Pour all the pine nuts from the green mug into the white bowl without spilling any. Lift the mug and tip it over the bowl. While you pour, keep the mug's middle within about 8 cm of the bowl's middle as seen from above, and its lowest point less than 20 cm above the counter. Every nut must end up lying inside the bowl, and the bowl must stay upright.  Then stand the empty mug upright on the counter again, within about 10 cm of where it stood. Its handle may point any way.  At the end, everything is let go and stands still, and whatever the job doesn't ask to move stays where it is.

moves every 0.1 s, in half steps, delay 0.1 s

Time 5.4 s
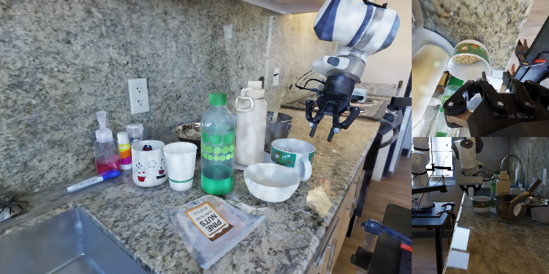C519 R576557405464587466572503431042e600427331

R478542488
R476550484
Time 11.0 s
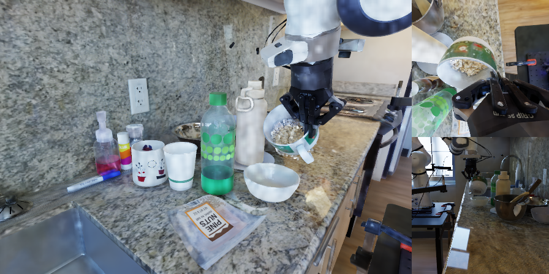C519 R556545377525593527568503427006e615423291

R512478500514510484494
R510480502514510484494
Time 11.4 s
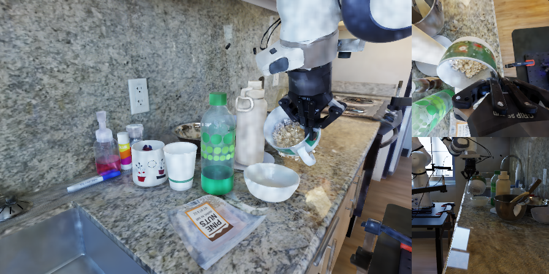C519 R555546375531590532567503426006e614423291

R508482508510508486494
R510478514506508490494
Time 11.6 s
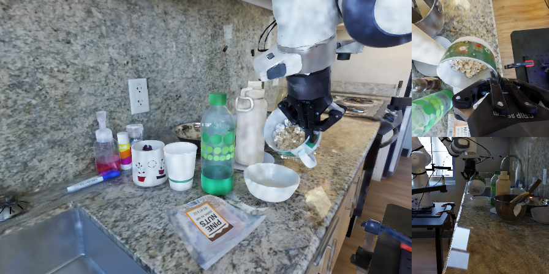C519 R555546374533588533567503426006e613423291

R510474518506508492494
R512472520504508492494
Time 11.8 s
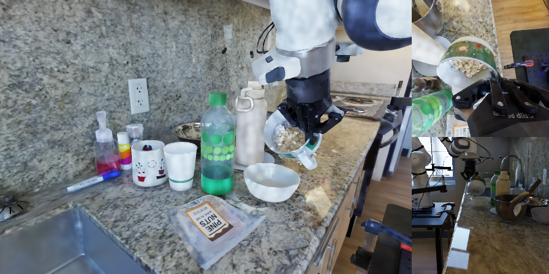C519 R555547373533588533567503426006e612423291

R510472520506508492494
R508474518504506494494
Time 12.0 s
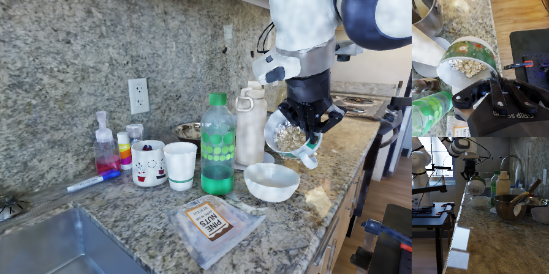C519 R556546374535587534566503425006e612423291

R504480512502504496494
R504490506
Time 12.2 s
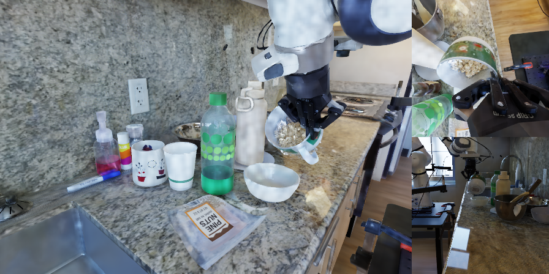C519 R556544376536587534565503424006e612423291

R504498502
R504502500
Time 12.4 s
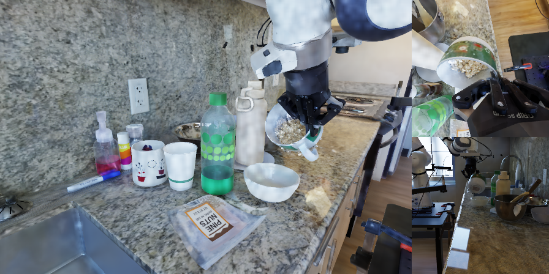C519 R556543376537586534565503424006e612423291

R502504500
R500504500
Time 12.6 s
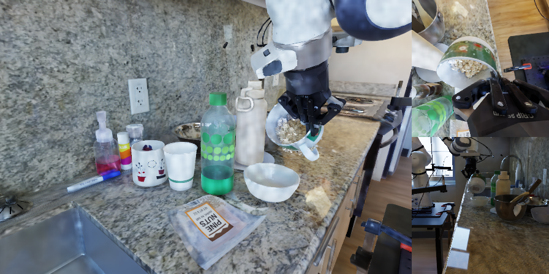C519 R557543376537586534565502424006e612423291

hold
hold
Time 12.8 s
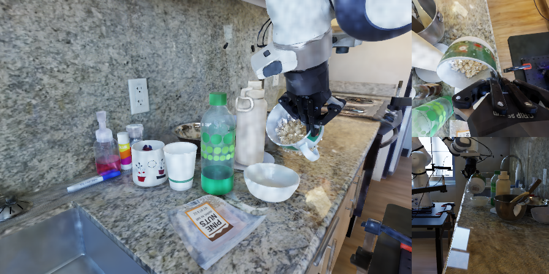C519 R557543376537586534565502424006e612423291

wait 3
R498508498506500494494
R498514498510498488494
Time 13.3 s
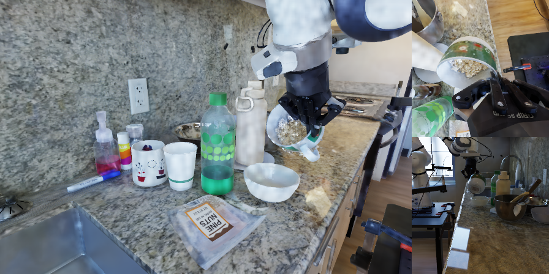C519 R557543376538586534565502424006e612422292

R494528496520498476494
R494536494526500468494
